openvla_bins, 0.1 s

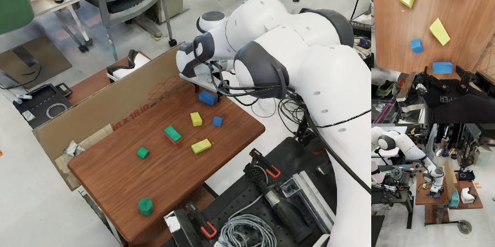R 82 -99 1265, 1 63 78, -86 -39 32, 88. Camera 972, 0 -61 -79

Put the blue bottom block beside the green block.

128 129 129 128 128 128 255
